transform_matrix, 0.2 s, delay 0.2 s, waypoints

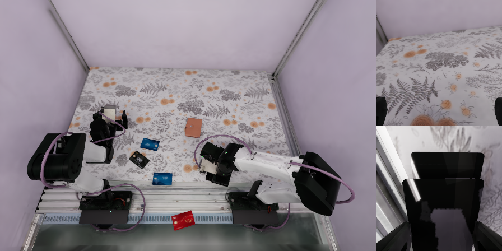R 99 -169 31, -2 -4 -100, 96 -28 -1, 53. L 371 320 114, 97 8 -22, 5 -99 -13, 93. Camera -110 4 850, 49 -4 -87, 0 -100 4
right matrix: 0.277 0.961 -0.022 0.099 0.960 -0.278 -0.043 -0.169 -0.047 -0.010 -0.999 0.031; gripper: 0.053
left matrix: 0.229 0.047 0.972 0.371 -0.116 -0.990 0.076 0.320 0.966 -0.130 -0.222 0.114; gripper: 0.093

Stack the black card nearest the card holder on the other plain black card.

right matrix: 0.290 0.957 -0.009 0.105 0.957 -0.290 -0.019 -0.157 -0.021 -0.003 -1.000 0.017; gripper: 0.048
left matrix: 0.229 0.047 0.972 0.371 -0.116 -0.990 0.075 0.320 0.967 -0.130 -0.221 0.114
